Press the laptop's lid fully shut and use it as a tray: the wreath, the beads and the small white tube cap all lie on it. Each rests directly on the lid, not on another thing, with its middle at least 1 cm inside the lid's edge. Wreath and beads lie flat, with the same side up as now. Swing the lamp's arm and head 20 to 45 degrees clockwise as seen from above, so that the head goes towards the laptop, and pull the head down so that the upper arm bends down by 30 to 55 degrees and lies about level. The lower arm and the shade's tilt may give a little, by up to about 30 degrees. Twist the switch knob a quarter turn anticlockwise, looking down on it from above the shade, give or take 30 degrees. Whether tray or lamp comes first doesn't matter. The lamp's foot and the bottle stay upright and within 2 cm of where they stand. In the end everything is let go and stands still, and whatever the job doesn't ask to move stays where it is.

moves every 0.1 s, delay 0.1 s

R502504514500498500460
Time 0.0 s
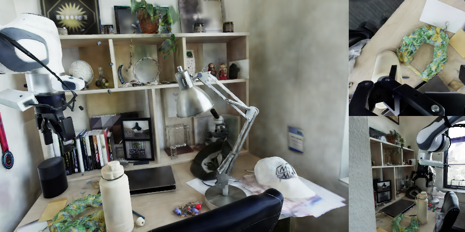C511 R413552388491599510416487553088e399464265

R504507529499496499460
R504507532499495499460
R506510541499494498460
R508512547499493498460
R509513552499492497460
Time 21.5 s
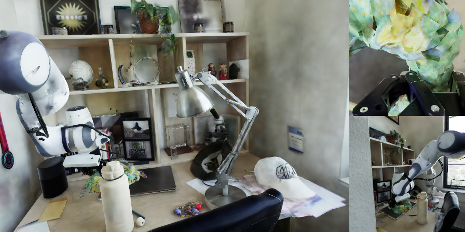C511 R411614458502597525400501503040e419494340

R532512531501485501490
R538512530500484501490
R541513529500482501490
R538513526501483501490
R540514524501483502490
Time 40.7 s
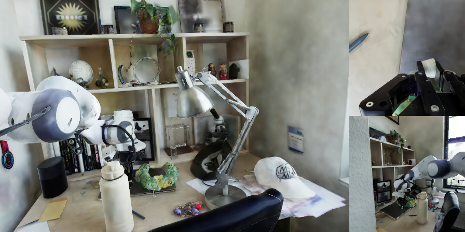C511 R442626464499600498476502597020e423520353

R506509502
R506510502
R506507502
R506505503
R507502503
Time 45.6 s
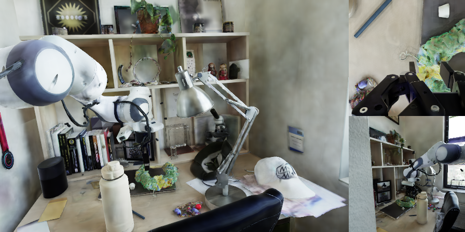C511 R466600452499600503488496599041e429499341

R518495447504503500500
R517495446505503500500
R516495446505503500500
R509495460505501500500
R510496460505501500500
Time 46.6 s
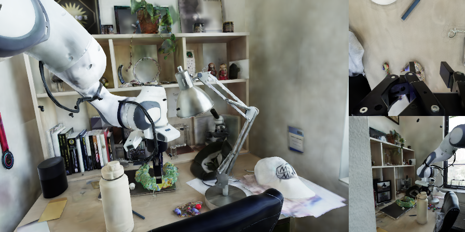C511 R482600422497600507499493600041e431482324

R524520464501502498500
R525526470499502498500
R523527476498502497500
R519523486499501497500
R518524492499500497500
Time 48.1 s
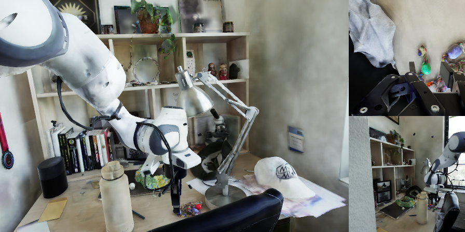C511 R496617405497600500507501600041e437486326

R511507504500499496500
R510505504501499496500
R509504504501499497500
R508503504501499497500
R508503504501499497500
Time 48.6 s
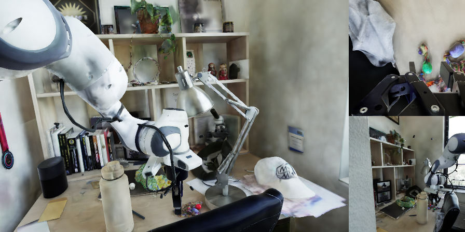C511 R498619405497600499507501600041e438488327

R506503504501499497500
R503503503
R500502502
hold
hold
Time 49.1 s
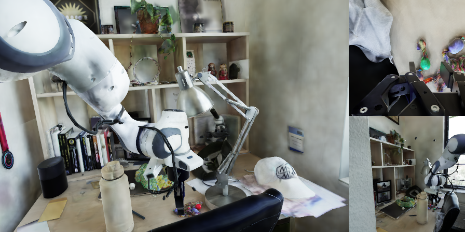C511 R499620406500600500506500600041e439488327

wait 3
R500511501
R500520503500502500500
R500524503
R500527503
R500525503
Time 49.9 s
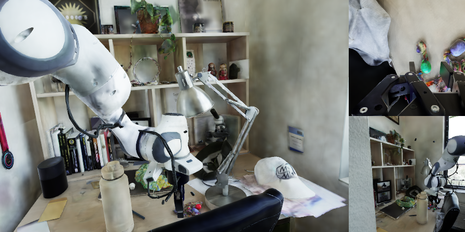C511 R499625406500600500508500600041e440491329

R501520504
R501516503
R501513503
R501511503
R500511503
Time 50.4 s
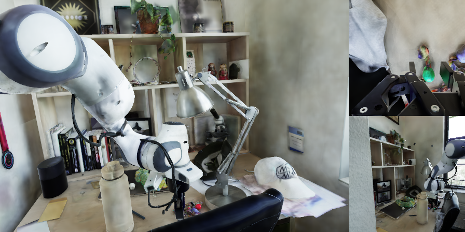C511 R499630406501600499508501600041e441494331

R500511503
R500511502
R500509502
R500506502
R500504502
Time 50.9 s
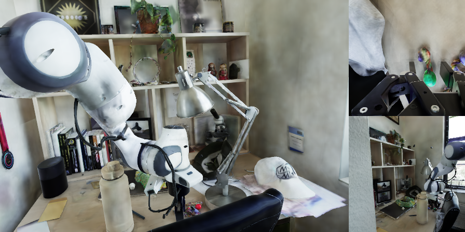C511 R499634406501600499508501600041e442496333

R500502502
R500502502
R499502502
R499502502
R499501501
hold
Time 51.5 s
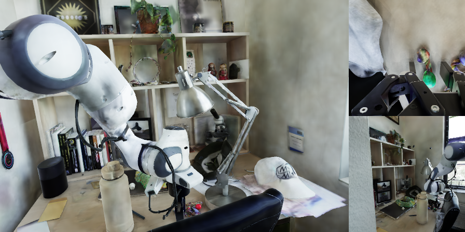C511 R499634407500600500509500600041e442496333

hold
hold
R500500500500499500460
R500500500500499500460
R500500500500499500462
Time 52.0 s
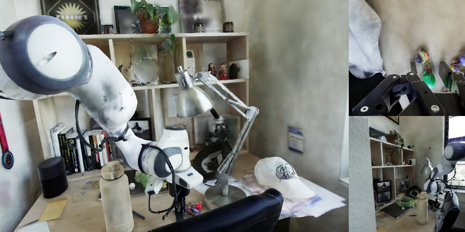C511 R499634407500600500509500600029e442496333

R500500500500499500471
R499500499500499500472
R500500499500500500472
hold
hold
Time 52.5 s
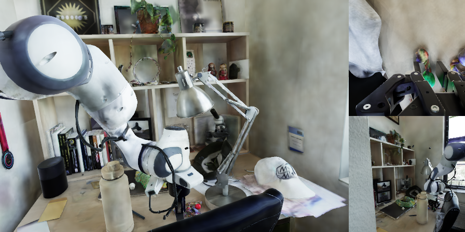C511 R499634407500600500508500600029e442496333

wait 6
R498484499
R497467498
R488447495501500500490
R478430491502500500490
R465421491502499501490
R467439489
R463440491500500502490
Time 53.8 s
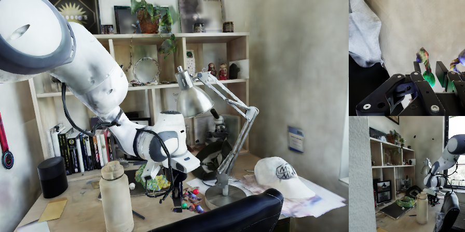C511 R497618410501600505507495600029e438488327

R462449505
R459450521498502501490
R460459531497502501490
R464468535496502500490
R470477536496501500490
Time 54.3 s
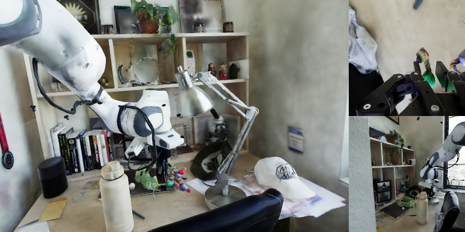C511 R484601417500600508506492600029e430480322

R483486524495501499490
R484492524495501499490
R481496525495502499490
R475497530495502499490
R480497524495502498490
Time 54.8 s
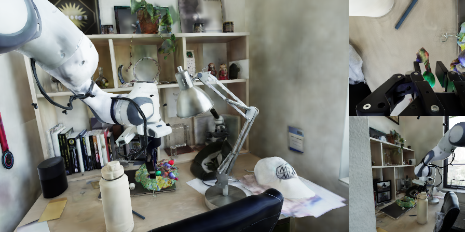C511 R474596428498600507506493600029e427481325

R477500524495501498490
R474502523495501498490
R469503525495502498490
R477502519495502498490
R475504519495502498490
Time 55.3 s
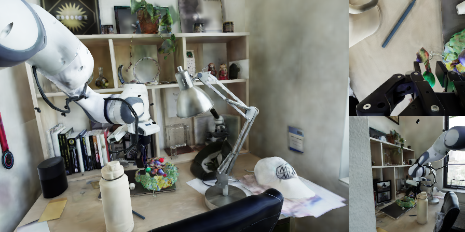C511 R462597439498600506506494600029e424485331

R473505519495502498490
R468507521496502498490
R476505516496501497490
R474505517496501497490
R473505518496501497490
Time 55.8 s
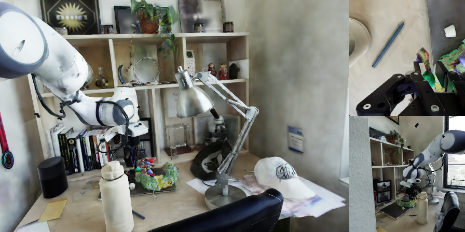C511 R450600446498600505505495600029e421489335

R468506521495502498490
R476505516496502498490
R474506518496502497490
R473507519496502497490
R468507522495502497490
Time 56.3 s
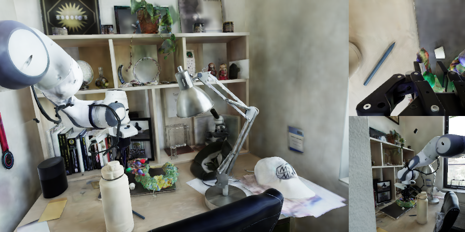C511 R438603453497600504505496600029e418494340

R475505517496502497490
R474506519496502497490
R473506520496502497490
R469507523496502497490
R477505518496501497490
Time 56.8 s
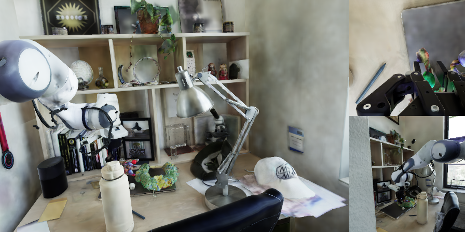C511 R426606460497600503505497600029e414500345

R476510519496501496490
R476514519496502496490
R472518522497502497490
R477529518497502497490
R486535513497502496490
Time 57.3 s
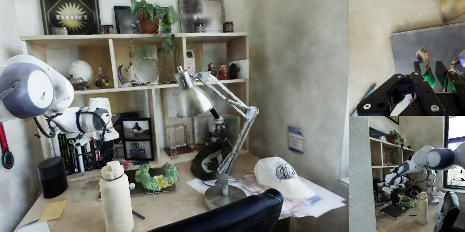C511 R415611466497600502504498600028e411508350

R494536508497502496490
R500529506498502496490
R502522506499502497490
R503516506499502497490
R503513506500502497490
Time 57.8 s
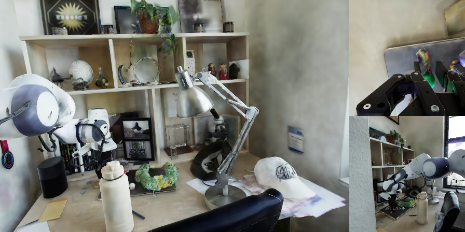C511 R412624468497600499504501600028e409519354

R503511505500502497490
R503510505500502497490
R503509504500502497490
R503509504501502497490
R503509504501502497490
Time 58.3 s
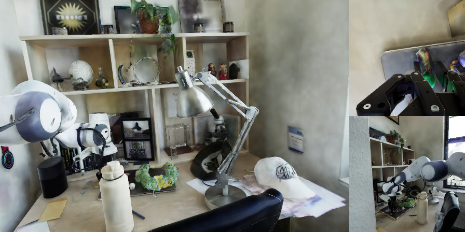C511 R412628468497600499504501600028e409522355

R503507504500502497490
R503504503500502497490
R503502503500502497490
R503501502500502497490
R503500502500502497490
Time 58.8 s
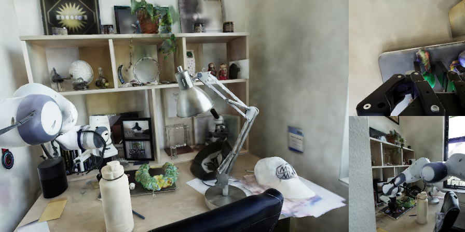C511 R412630469497600500504500600028e409523355

R503500502500502497490
R502500502500502497490
hold
hold
hold
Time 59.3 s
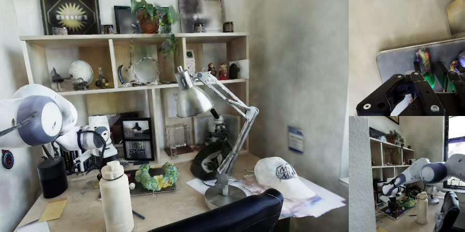C511 R413630469500600500506500600028e409524356

hold
hold
hold
hold
R501500499499500500514
R501500499499500500510
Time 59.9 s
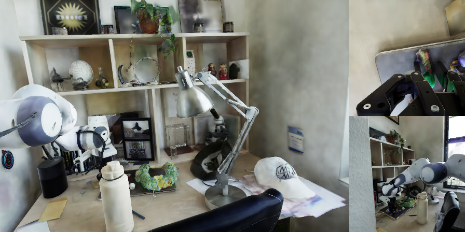C511 R412630470500600500506500600028e409524356

R501500498499500500510
R501500498
R501500498
hold
hold
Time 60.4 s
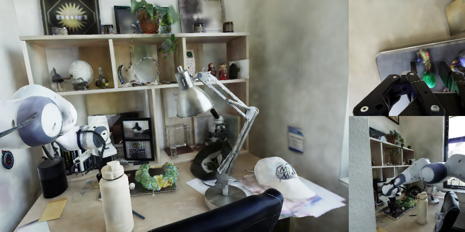C511 R412630469500600500506500600038e409524356

hold
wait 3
R501483500
R501466500
R501443499500501498500
R500425497501502495500
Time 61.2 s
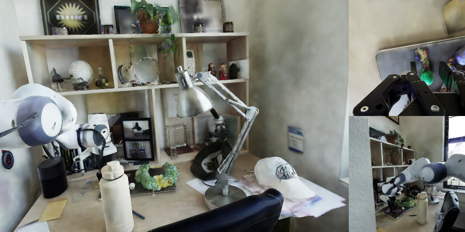C511 R413627470500600500506500600038e409523355

R506416492501503492500
R510414487501504490500
R518420479500504489500
R525426472500505489500
R531431468500505489500
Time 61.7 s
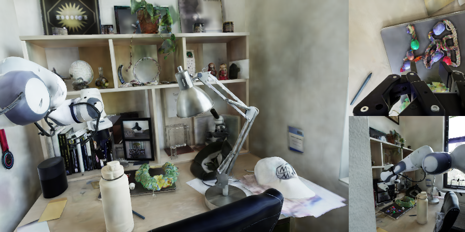C511 R418594471512599502510497599038e407509350

R534433466500505489500
R534434465500505489500
R533434464500504489500
R532434465500504490500
R531434465500504490500
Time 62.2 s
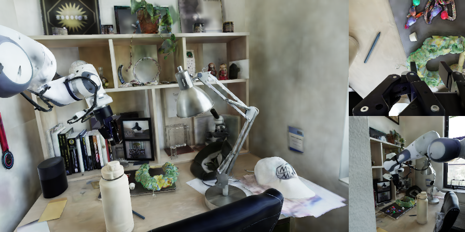C511 R434569463528596502515493599038e407495342

R530435466500504490500
R530436467501504490500
R530436469501504490500
R530437470501504490500
R530437470501504490500
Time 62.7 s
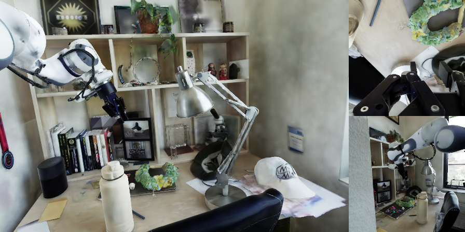C511 R447545455541591501520490597038e407487335

R529437472501503490500
R529436474501503490500
R529435476501503490500
R531436478501503490500
R533437479500502490500
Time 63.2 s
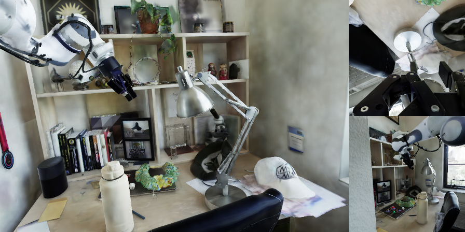C511 R463518445555584499526484595038e408481328

R538440480500501490500
R542443482500500490500
R548448483499500491500
R553453484499500491500
R548466489499500493500
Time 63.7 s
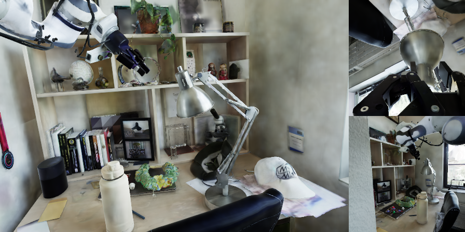C511 R480495437566575497529478593038e410480327

R538479495499499494500
R527489501498498496500
R519494505498497496500
R515496507498496497500
R513497507498496497500
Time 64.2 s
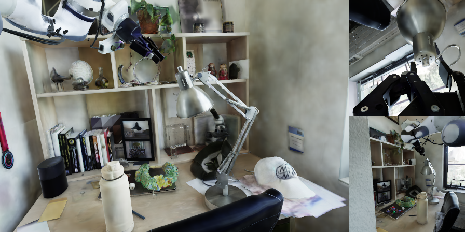C511 R491489433570571495531476592038e413481328

R512497507499496498500
R512496507499496498500
R512496507499495498500
R512496507499495498500
R509497508499495499500
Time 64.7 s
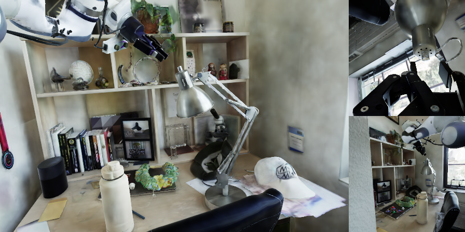C511 R495488432572570493532476592038e414482329

R507498510499495499500
R505500510499494499500
R503501510499494499500
R503501510499494500500
R502501510499494500500
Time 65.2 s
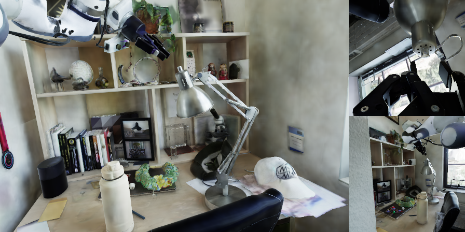C511 R496487432572569494531476592038e415482329

R502501508500495500500
R502501506500497500500
R501502503
R500502501
R499502500
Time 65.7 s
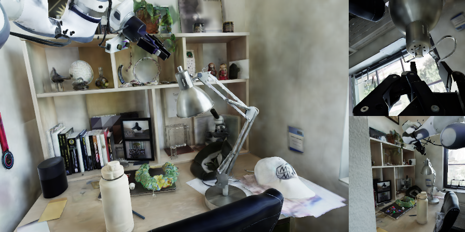C511 R497487435573568496527476593038e415482329

R499502499
R498502499
R498502499
R498502499
R498501499
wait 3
R508507496501498501500
R516513494501496501500
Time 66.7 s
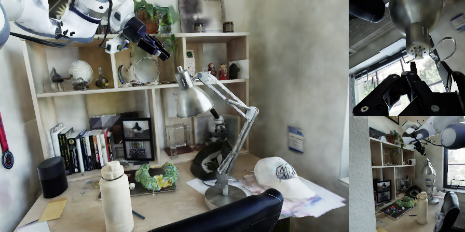C511 R497488435573569497527476593038e415482328

R520517491500495501500
R516515490500497501500
R513513491
R510511493500498500500
R509509495
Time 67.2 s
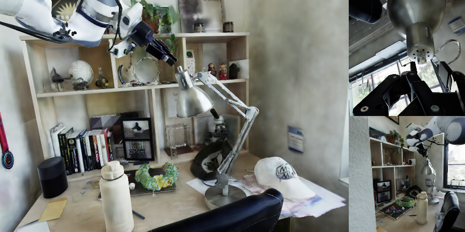C511 R503493433572570500524476594038e416478324

R509508496
R507504496
R507503497
R508503498
R509503498
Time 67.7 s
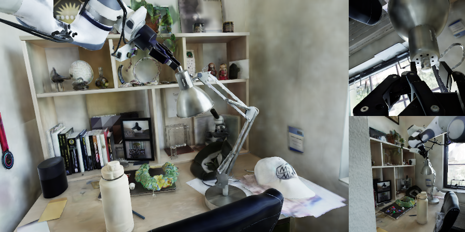C511 R506496433571570501522476595038e416477322

R510504498
R508502498
R505500499
R503498499
R502497499
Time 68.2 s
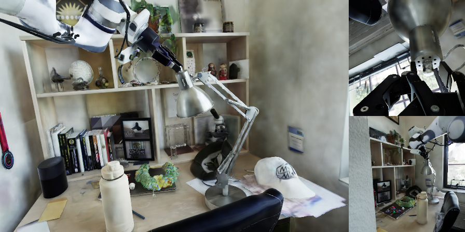C511 R507498432571570501522477595038e417477322

R502497499
R502497499
R502497499
R502497499
R502498499
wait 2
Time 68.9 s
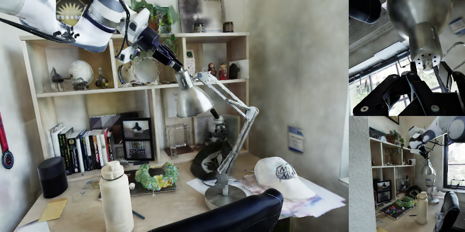C511 R508497432572569501522476594038e417477322

hold
hold
R499500500500500500462
R500500500500500500462
R500500500500500500465
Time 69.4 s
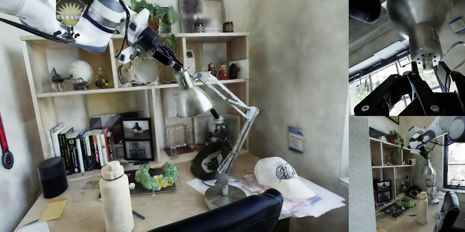C511 R508497432572569501522476594026e417477322

R500500500500500500475
R500500500499500500484
R500500500499500500485
R500500500499500500485
R500500500499500500485
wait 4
R500500500498496499490
R500500500497492499490
R500500500495485497490
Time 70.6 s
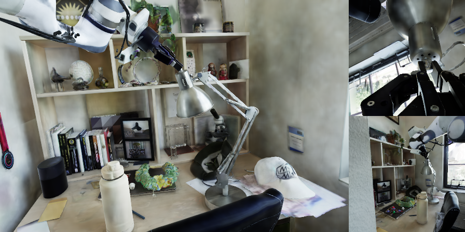C511 R508497432573569501521476595015e417477321

R500500500493478497490
R500500498492474496490
R499500496492473496490
R499501495492472496490
R499500495492471496490
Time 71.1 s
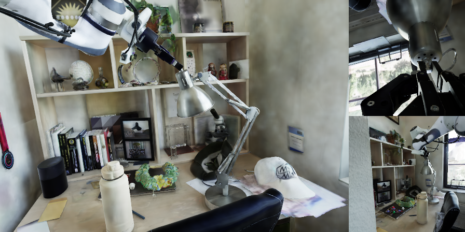C511 R508497434574565515493486599015e417472313

R499500495492471496490
R499500495492471496490
R498500495492472496490
R498500495492472496490
R498500495492472496490
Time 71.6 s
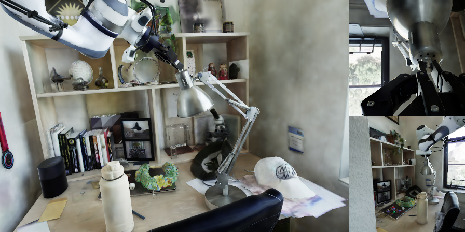C511 R508497435570564532459499591015e417468304

R499500495492472497490
R499500494492472497490
R499500494492472497490
R499500495492473497490
R499500495492473497490
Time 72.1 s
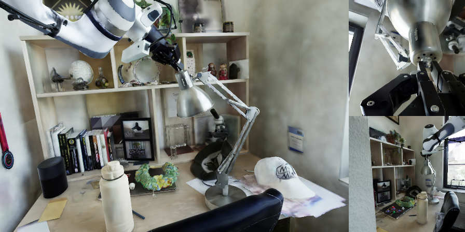C511 R508497435559565548431511571015e418466298

R500500495492473496490
R500500495493473496490
R500500496493473496490
R501500496493473496490
R501500496495479497490
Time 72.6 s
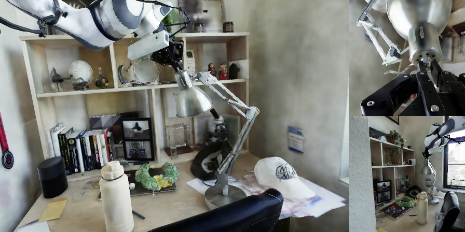C511 R507497435546568557413521545015e419466296

R501500496496484498490
R501500497498491499490
R502500497499495500490
R502500497499497501490
R502500497
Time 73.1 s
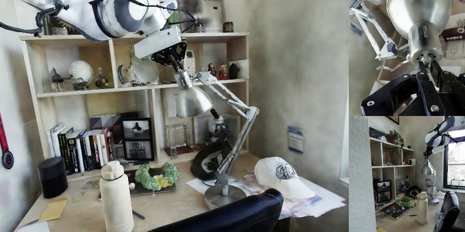C511 R507497435539569561408526529015e419466296

R502500497
R502500497
R502500497
R502500497
R501500498
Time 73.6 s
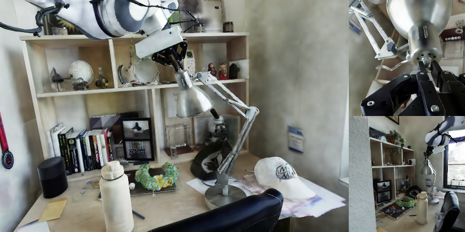C511 R507497434538569562407526527015e419466296

hold
hold
hold
hold
hold
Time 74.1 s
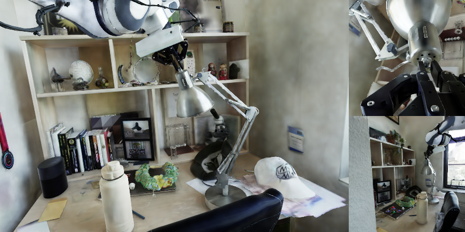C511 R507497434537569562407525528015e419466295

R500500500500501500540
R500500500500501500540
R500500500500501500540
R500499501501500500540
R499498502501500500540
